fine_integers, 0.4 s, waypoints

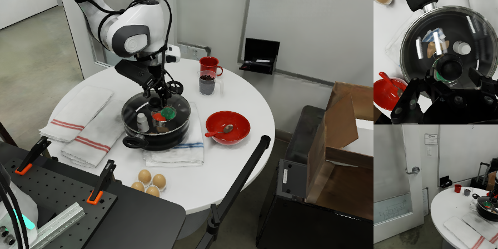R 557 -69 150, 0 0 -100, 35 94 0, 71. Camera -128 -437 753, 69 25 -68, 35 -94 1
55661,-6865,14981,5578,30905,61,7089

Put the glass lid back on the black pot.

55513,-6827,19279,5581,30946,64,7086
